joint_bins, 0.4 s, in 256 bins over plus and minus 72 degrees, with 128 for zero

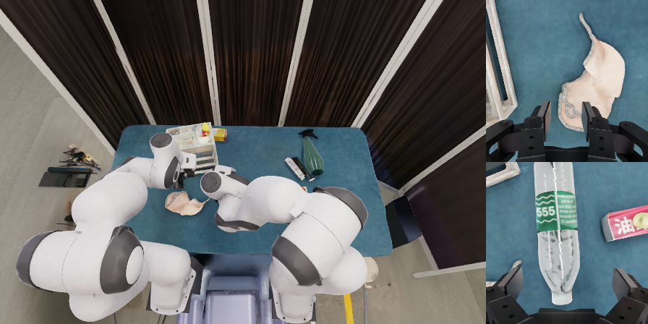R joints 9 -4 37 -154 -30 156 37, 323 56 130, 28 -5 -96, -16 -99 1, 85. L joints -5 -23 4 -163 3 141 37, 353 245 167, 1 0 -100, -100 -9 -1, 31. Camera -100 -48 1187, 48 3 -87, 6 -100 0

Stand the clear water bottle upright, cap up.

128 128 128 128 127 129 128 255 128 128 128 128 128 129 128 93
